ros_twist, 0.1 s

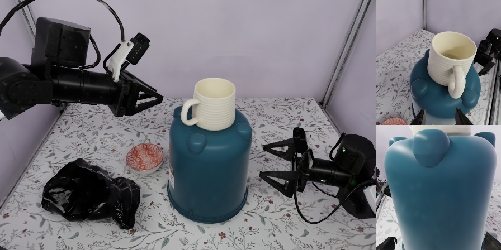R 254 -181 176, 30 95 -4, 95 -30 -2, 94. L 267 85 363, 42 -80 -42, -86 -50 10, 32. Camera -172 4 651, 77 2 -64, 1 -100 -1

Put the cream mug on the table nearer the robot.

right_twist: {linear: {x: 0.000, y: 0.000, z: 0.000}, angular: {x: 0.00, y: 0.00, z: 0.00}}
right_gripper: {position: 0.094}
left_twist: {linear: {x: -0.079, y: -0.073, z: 0.084}, angular: {x: 0.28, y: 0.01, z: 0.02}}
left_gripper: {position: 0.032}
